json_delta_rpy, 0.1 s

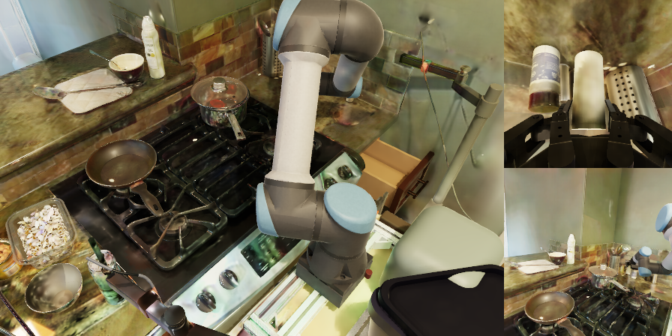R 564 576 329, 59 52 -62, -59 80 11, 36. Camera -534 -210 1052, 52 50 -69, 69 -72 0

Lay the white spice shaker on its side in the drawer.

{"arm": {"position": {"x": 7.3, "y": -29.0, "z": -2.9}, "rotation": {"roll": 1.5, "pitch": 3.4, "yaw": -5.0}, "grip": 0.27}}
